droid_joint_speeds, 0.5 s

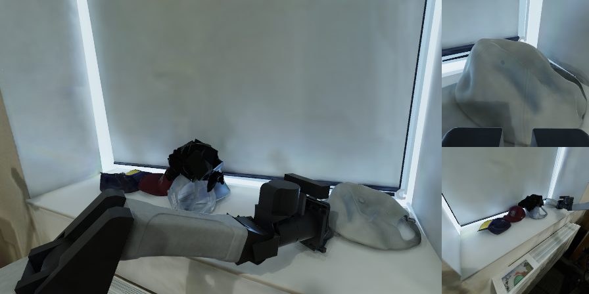R joints -43 174 147 17 1 -1, 552 -524 8, 71 -68 -17, -69 -72 1, 2. Camera 52 -426 335, 93 28 -22, 28 -96 -6

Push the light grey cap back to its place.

[0.03, 0.03, 0.04, 0.00, 0.00, 0.01, 0.94]
